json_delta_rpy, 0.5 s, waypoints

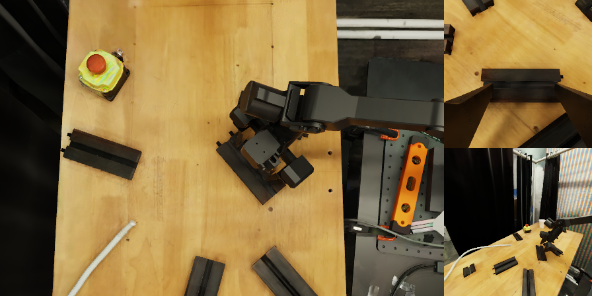R 460 32 58, 35 38 -86, 75 -67 1, 86. Camera 501 217 1124, 3 -18 -98, -99 -14 0

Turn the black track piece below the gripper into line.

{"arm": {"position": {"x": 6.8, "y": -48.4, "z": -5.9}, "rotation": {"roll": -6.4, "pitch": 15.1, "yaw": -25.3}}}
